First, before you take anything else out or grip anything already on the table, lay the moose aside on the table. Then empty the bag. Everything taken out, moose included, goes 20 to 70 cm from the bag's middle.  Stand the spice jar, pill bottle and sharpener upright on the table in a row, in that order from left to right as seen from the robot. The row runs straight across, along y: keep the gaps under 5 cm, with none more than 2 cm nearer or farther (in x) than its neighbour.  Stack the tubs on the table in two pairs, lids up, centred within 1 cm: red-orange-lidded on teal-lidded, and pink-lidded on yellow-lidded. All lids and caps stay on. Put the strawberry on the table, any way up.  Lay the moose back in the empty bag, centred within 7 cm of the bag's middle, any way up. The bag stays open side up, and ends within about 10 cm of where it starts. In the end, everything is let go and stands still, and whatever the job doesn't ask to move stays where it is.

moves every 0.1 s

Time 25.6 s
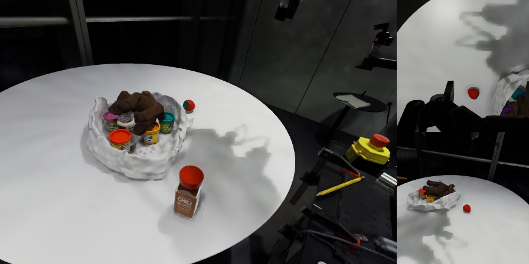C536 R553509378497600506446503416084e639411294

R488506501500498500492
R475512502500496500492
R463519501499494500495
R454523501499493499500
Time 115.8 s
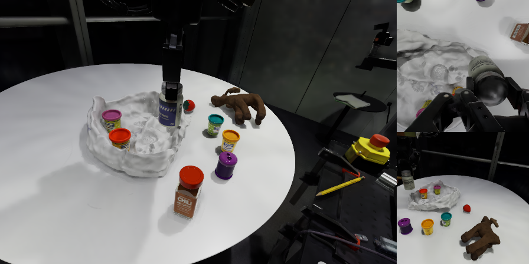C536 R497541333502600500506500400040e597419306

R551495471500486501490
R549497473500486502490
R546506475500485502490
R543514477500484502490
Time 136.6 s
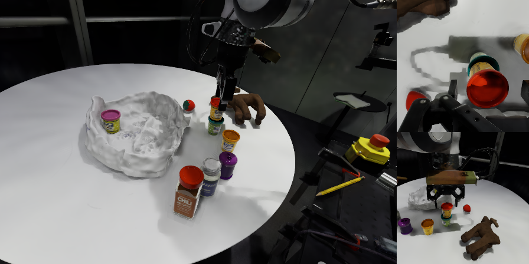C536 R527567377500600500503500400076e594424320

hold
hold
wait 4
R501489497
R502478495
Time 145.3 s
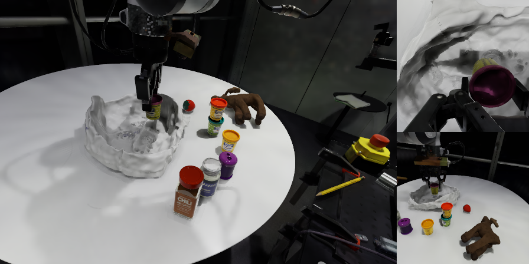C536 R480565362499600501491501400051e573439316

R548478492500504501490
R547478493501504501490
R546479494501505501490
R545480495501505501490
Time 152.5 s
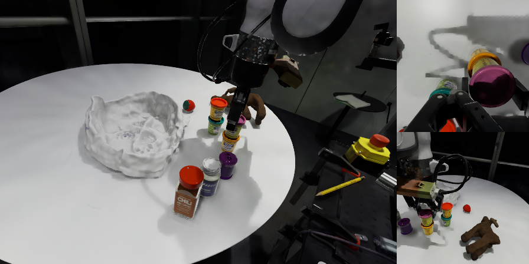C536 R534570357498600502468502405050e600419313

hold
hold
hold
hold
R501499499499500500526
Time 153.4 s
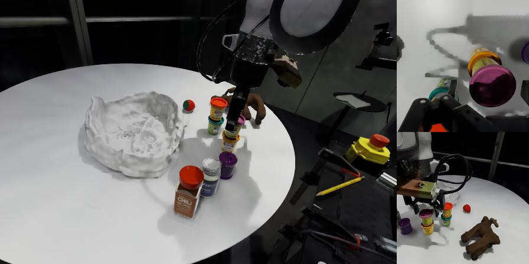C536 R534570357498600502468501405076e600419313

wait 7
R505488497
R509476495
R514456499500498499500
R520439504499496499500
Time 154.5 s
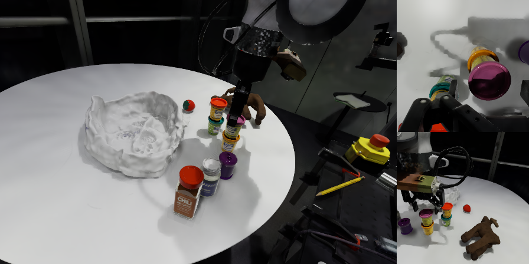C536 R535564357498600502471501404075e605417312

R521445518499495499500
R522458530499494500500
R522475539499493499500
R518489534500493498500
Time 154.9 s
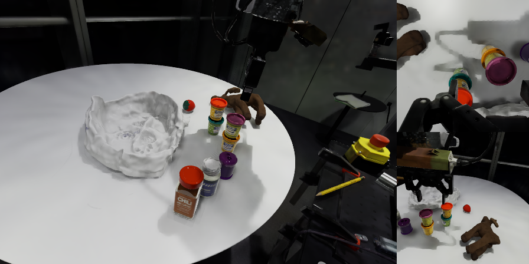C536 R540551365497600501476500403075e617413310

R515498537500493498500
R513502540500493498500
R513504546500493498500
R510506540499494497500
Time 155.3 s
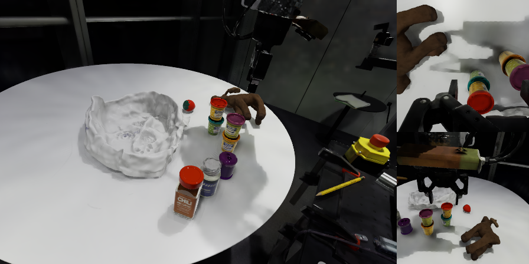C536 R545550376497600501482501402075e617414312

R510509542499494497500
R510512543499494497500
R511515547499494498500
R510514541499495498500
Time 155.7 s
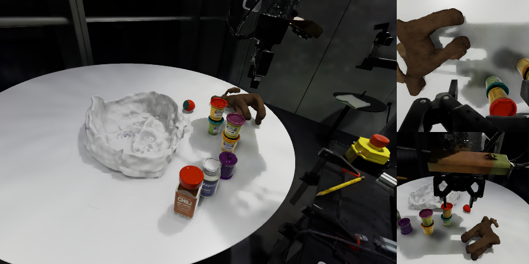C536 R549551387497600501488501401075e613415315

R511516542499496498500
R512517543499495498500
R514519546499495498500
R510516537499496497500
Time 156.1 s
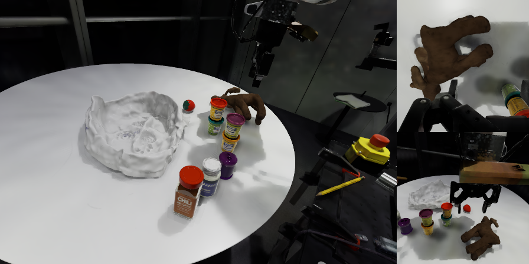C536 R554555398498600501492500400075e608418320

R511517536499496497500
R509516534499495498500
R508516533499495498500
R507513528499496498500
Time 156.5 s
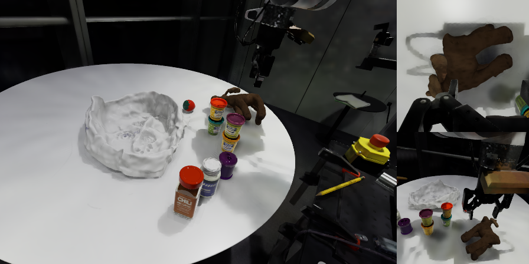C536 R557558406499600500496500400075e604421324

R505513524499497498500
R502513520
R501513517499498499500
R501512516
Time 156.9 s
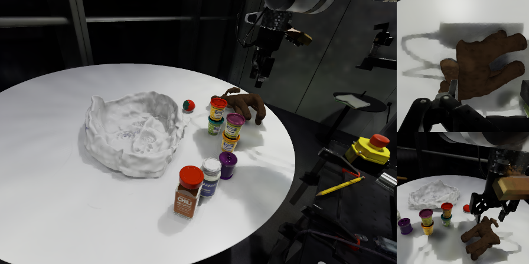C536 R559560411500600500498500400075e602423327

R500512514499498499500
R499510512
R499510508
R500511505
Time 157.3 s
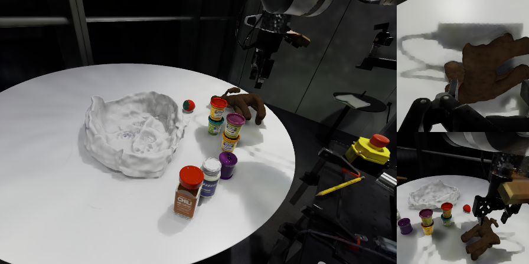C536 R560562413500600500499500400075e600424329

R501512503499498500500
R501511504
R500509504
R499507505
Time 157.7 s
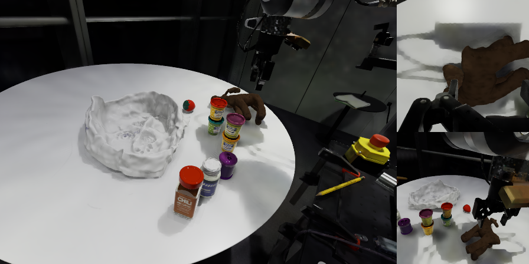C536 R561563413500600499501499400075e600425329

R498506505
R497506504
R497506504
R498505505
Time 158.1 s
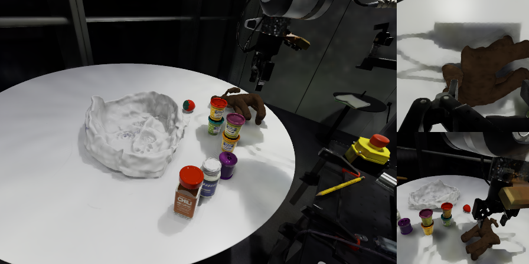C536 R561564413500600499501499400075e600425330

R498504505
R499503505
R499501503
hold
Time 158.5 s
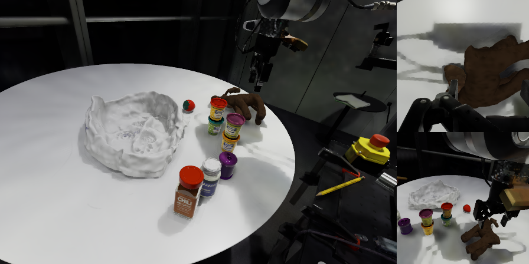C536 R561565414500600499501499400075e598426331

hold
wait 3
R498508502
R496517505500501500500
R497525505
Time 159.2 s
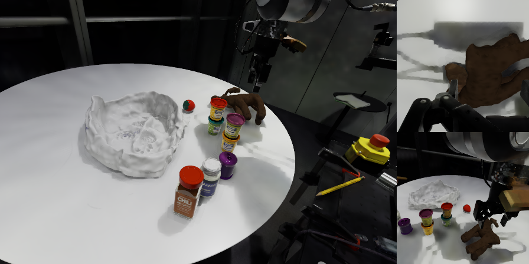C536 R560566414499600499500499400075e598427331

R499530504
R500530503
R500527502
R500522502
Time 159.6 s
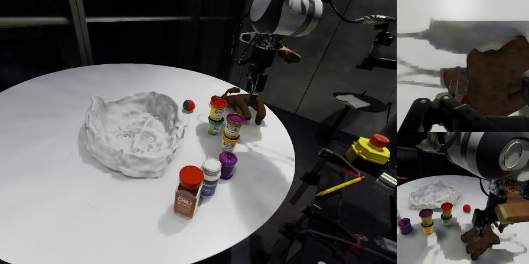C536 R560574414500600499500499400075e594431335

R500518502
R500514501
R500511501
R500508501
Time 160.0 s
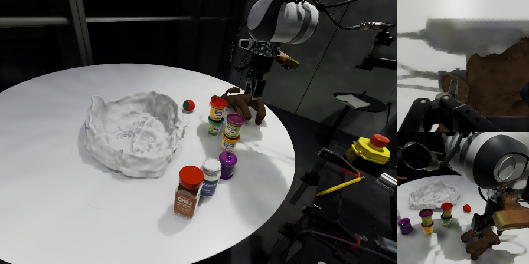C536 R560579414500600499500499400075e592433336

R500506500
R500504500
R500503500
R500503500501500500460
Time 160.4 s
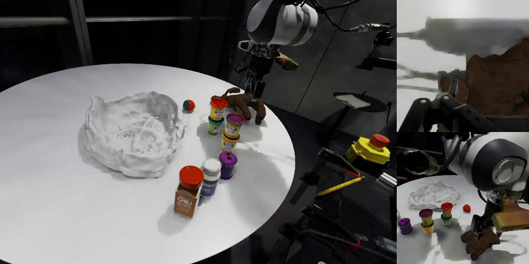C536 R560580414500600499500499400074e592433337

R501502500501500500460
R501502500500500500460
R501501499500500500460
R501501499500500500460
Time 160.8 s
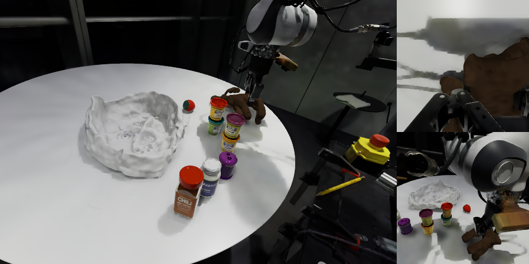C536 R560580414500600500500500400047e592434337

R501501498500500500460
R501501498500500500460
R501501498500500500460
R501501498
R501501498
R501501498
R501501498
R504488494
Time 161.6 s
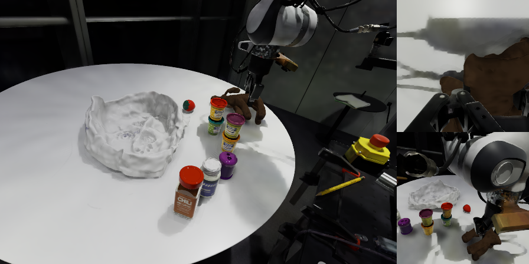C536 R560580414500600500500500400047e592433336

R507476489
R508453486
R509431485
R502413484499502500490
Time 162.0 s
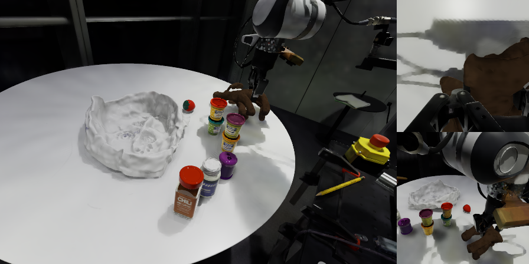C536 R561572413500600501501501400047e596429333

R500427484498503500490
R495425482498505500490
R482434477498506499490
R469437472499508498490
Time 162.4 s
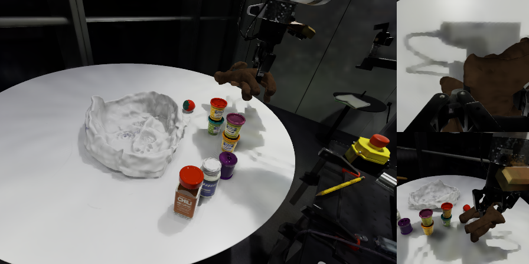C536 R557553409498600500499500400047e605420324

R460450471499508498490
R457462473499507497490
R459473478499507497490
R470481486500506496490
